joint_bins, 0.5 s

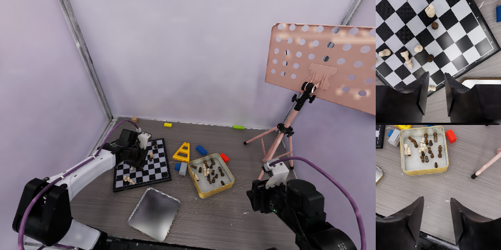R joints 18 35 59 -55 -2 -1, 183 -239 266, 80 29 -52, 34 -94 0, 45. L joints -12 85 60 -31 2 5, 343 228 109, 53 -16 -83, -30 -95 -1, 26. Camera -89 -22 828, 71 5 -71, 9 -100 3

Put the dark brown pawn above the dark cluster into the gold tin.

128 128 128 128 128 128 134 133 126 126 128 131 130 80
